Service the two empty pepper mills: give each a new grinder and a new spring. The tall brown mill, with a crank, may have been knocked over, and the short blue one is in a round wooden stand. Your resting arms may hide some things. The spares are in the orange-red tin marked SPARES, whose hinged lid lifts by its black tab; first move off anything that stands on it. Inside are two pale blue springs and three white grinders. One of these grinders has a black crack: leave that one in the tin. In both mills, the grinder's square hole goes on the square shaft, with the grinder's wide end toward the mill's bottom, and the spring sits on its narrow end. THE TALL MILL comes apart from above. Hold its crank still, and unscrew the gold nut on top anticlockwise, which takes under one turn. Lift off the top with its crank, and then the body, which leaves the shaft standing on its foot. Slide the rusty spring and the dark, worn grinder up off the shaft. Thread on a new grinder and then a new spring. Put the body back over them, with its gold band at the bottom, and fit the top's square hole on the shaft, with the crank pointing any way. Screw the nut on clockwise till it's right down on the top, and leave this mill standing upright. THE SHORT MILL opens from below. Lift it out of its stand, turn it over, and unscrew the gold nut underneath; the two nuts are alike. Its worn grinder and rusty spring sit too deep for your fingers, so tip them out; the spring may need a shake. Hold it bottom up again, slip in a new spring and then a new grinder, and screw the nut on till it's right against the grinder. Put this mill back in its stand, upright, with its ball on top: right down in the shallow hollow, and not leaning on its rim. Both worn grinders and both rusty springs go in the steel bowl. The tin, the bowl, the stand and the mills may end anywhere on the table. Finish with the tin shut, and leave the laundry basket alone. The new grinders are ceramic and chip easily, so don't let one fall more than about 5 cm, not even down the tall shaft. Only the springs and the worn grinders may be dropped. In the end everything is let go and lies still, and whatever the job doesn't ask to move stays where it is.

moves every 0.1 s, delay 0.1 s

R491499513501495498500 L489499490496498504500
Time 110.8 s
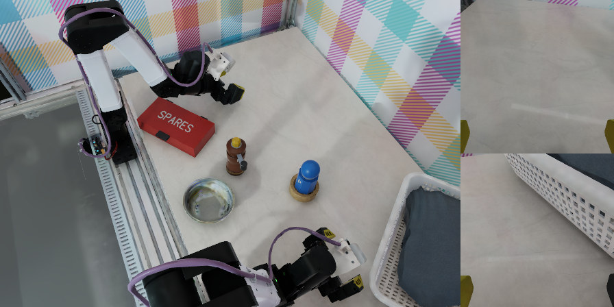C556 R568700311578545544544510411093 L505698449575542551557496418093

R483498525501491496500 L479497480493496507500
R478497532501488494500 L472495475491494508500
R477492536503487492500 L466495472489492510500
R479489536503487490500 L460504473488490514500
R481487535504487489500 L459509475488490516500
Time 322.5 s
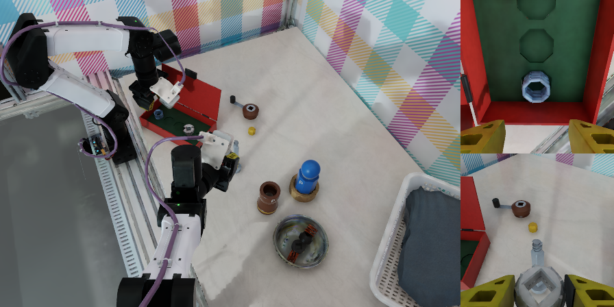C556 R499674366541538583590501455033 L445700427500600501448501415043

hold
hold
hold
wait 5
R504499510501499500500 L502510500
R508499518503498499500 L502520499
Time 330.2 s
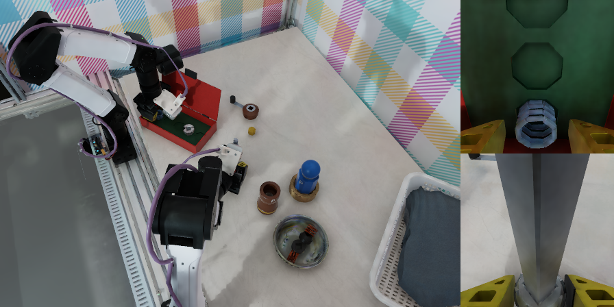C556 R506711383538541583591500459034 L445712427501600502448502415043

R500500494
R500501493
R500501493
R500501494
R501501497
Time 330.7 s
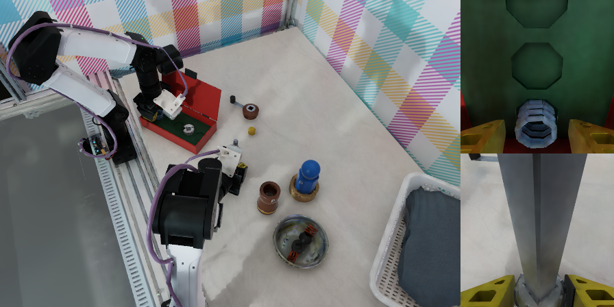C556 R505711382538540584591500459034 L445712427501600502448502415043

hold
hold
hold
hold
R501501499500500500526 L500500500500500500477
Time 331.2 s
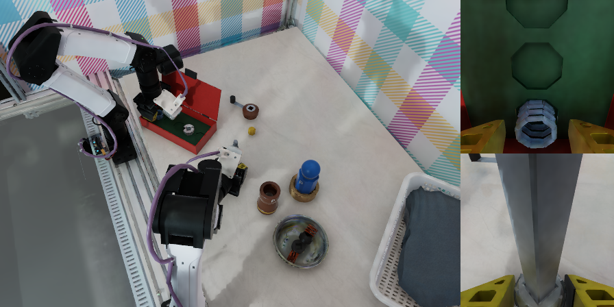C556 R505711382538539584591501459034 L445712427501600502448502415043

R501501499500500500526 L500500500500500500477
R500501499499500500516 L500500500500500500489
L500500500500500500495
R495496488 L500500500500500500495
R490492477 L500500500500500500495
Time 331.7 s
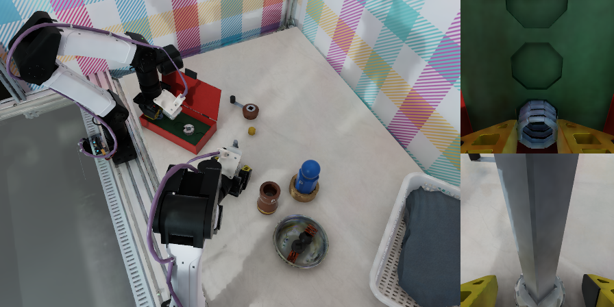C556 R505711381538539584591501458058 L445712427501600502448502415026

R486485467500500500520 L500485500500500500505
R484470469503500500520 L500471499
R485463471503500501511 L503459499
R489466468499501503500 L505453498
R493477465494502504500 L504457496
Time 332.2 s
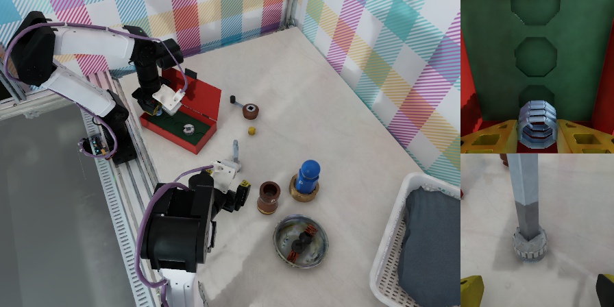C556 R502706368538541583591501458078 L446705427500600501447501415026

R498485462490502504500 L507458491499499499500
R501493460486502505500 L511458487
R504496457484502505500 L516456484499499498500
R502503466485501504500 L512469488
R506505468484500505500 L514473486499496499500
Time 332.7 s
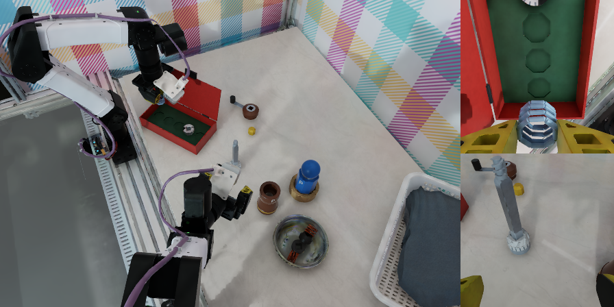C556 R503692355541543580588503453078 L451688423503600501444503417026

R510507467483499506500 L517474483499496499500
R516496466484499507500 L526467480499498498500
R508491478489497505500 L521474488500496497500
R508488485490494505500 L522478486500495497500
R512488486488494505500 L524480482499495498500
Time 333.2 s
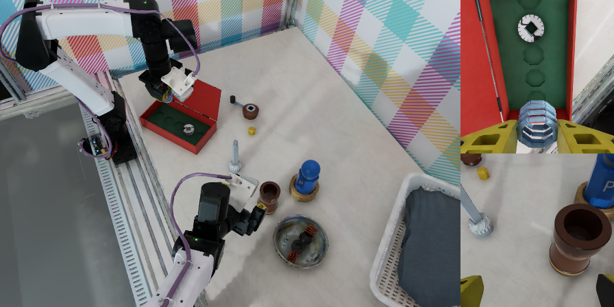C556 R511692345543555571585502447078 L458681416503600500443502418026

R520483484488495505500 L532476478499497497500
R511481490493494503500 L526480486500496497500
R504488497495492503500 L526483484500495496500
R500496500495491503500 L528484481500496497500
R505495504495492503500 L536482476500497496500
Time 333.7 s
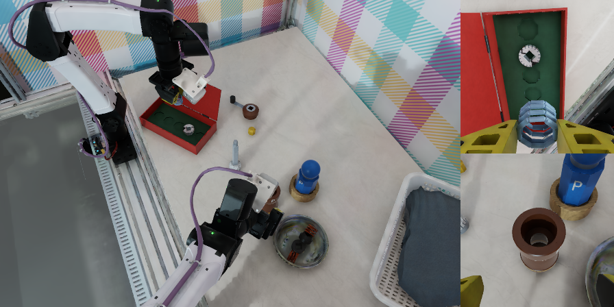C556 R520690340541564565584501446078 L468675408503600499443501418026

R504493505497493501500 L529486484500497496500
R498491506498493501500 L529488484500496496500
R494492504499493501500 L531488482500496496500
R494491504500494501500 L540487476500498495500
R494491504500495501500 L531490483500498495500
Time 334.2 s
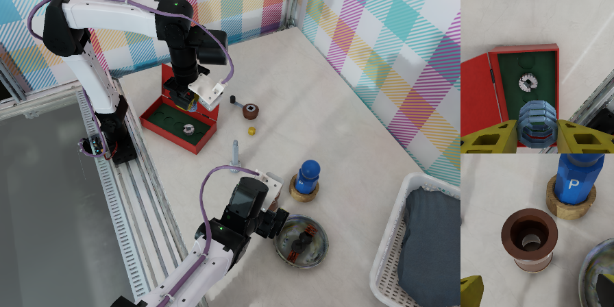C556 R523691341540566563585500447078 L479672399503600499442501418026

R495491503500495500500 L531492483500497495500
R496492503500496500500 L534492481500497495500
R496495501 L542492475499498494500
R498496500 L532494482500498495500
R499497500 L531497483500498495500
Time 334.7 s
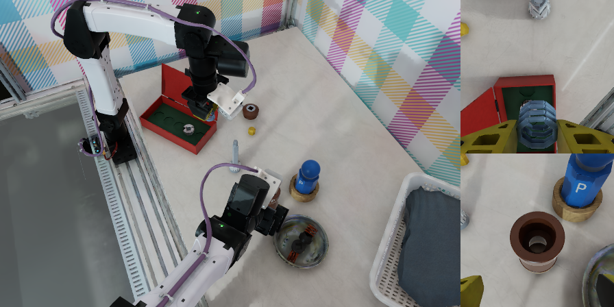C556 R521690342536568564587500450078 L490671390504600498442501418026

R500496500 L533498483500498494500
R501496501 L536499481500499494500
R501496501 L533500483500499494500
R501498501 L528498487500499494500
L525499491500498493500
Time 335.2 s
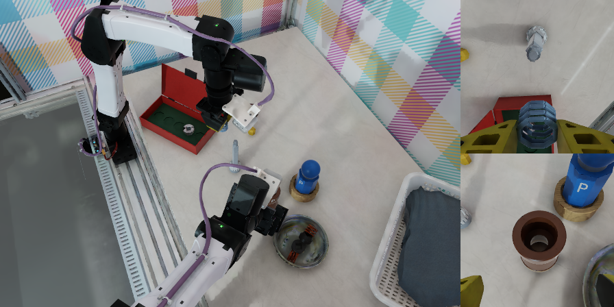C556 R521689342536567565587500451078 L498673384504600498442501419026

L523501493500498493500
L521504494500499493500
L522505494500499493500
L521505494500499493500
L520506494500499494500
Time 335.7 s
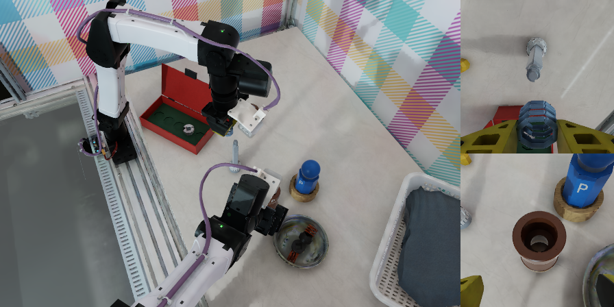C556 R521689342536567565587500451078 L500674382506600498442501418026

L520507494500499494500
L518507495500499494500
L516505496500499494500
L514504498500499495500
L513502498501499495500
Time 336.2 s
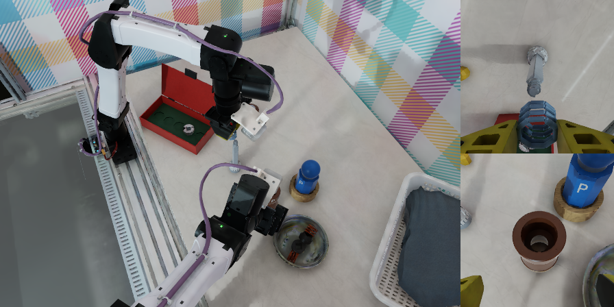C556 R521689342536567565587500451078 L502676381507600497442502418025

L513502499501499496500
L512502499501499496500
L513502499501499496500
L512501499501500496500
L509499500500500496500
L506497500500500497500
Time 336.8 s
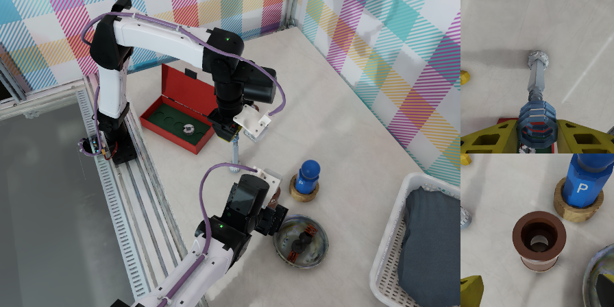C556 R521689342536567565587500451078 L504677380508600497443502418025

L503497500
L501497501
L501497501
L500497500
L500497500
L500497500
L500498500
hold
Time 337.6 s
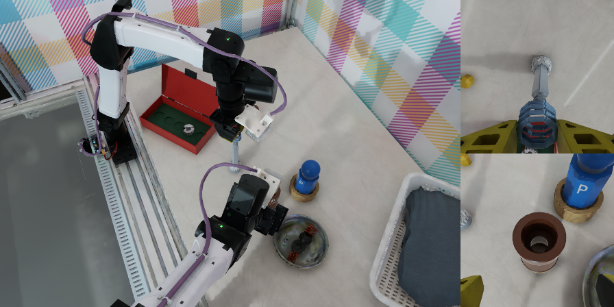C556 R521689342536567565587500451078 L505677380510599497443504418026

hold
hold
L499501499
L499503498500501501500
L499503498
L499503498
L499503499
L499503499
L499503499
L499503499
L499503499
L499503499
L500503500
L500503500
L500503500
L500503500
L500502500
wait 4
L500504500501500502500
L500509500501500503500
L501512500502500504500
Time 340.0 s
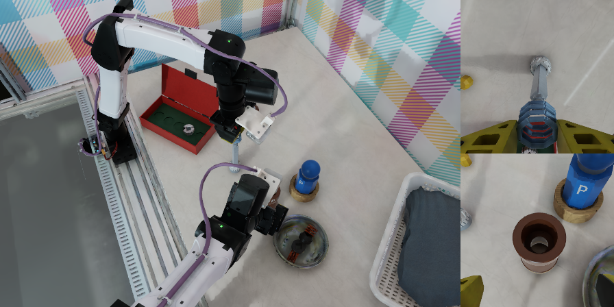C556 R521688342536567565587500451078 L505678380508600498442503418025

L501512500501500503500
L501511500501500503500
L501510500501500503500
L500509500501500503500
L500509500501500503500
